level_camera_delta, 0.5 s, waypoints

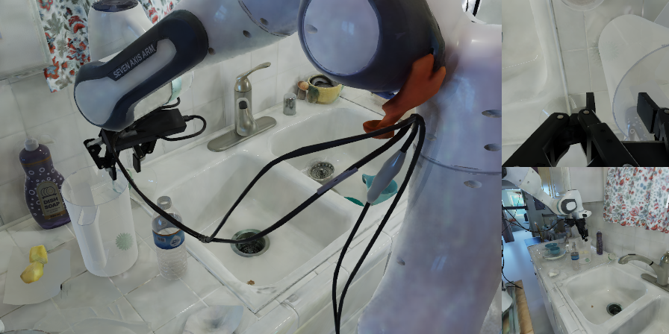R -249 545 742, -14 98 14, -81 -3 -58, 47. Camera 764, 0 59 81, 100 0 0

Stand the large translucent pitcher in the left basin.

R495530503501500503499
